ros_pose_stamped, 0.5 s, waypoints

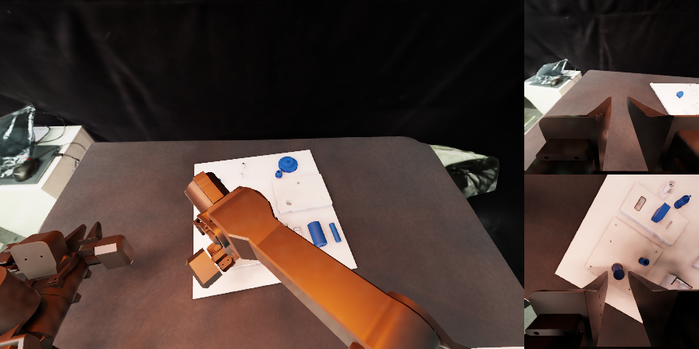R 321 31 61, 16 13 -98, 66 -75 0, 29. L 340 313 138, 93 18 -31, 19 -98 0, 23. Camera 164 -24 556, 59 -2 -81, -2 -100 1
right_pose: {position: {x: 0.3214, y: 0.0310, z: 0.0615}, orientation: {x: -0.931, y: -0.349, z: -0.098, w: 0.035}}
right_gripper: {position: 0.0292}
left_pose: {position: {x: 0.3402, y: 0.3130, z: 0.1382}, orientation: {x: -0.805, y: -0.074, z: -0.586, w: 0.056}}
left_gripper: {position: 0.0230}

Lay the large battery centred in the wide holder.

right_pose: {position: {x: 0.3214, y: 0.0311, z: 0.0824}, orientation: {x: -0.931, y: -0.349, z: -0.100, w: 0.036}}
right_gripper: {position: 0.0464}
left_pose: {position: {x: 0.3402, y: 0.3131, z: 0.1380}, orientation: {x: -0.806, y: -0.074, z: -0.585, w: 0.056}}
left_gripper: {position: 0.0231}
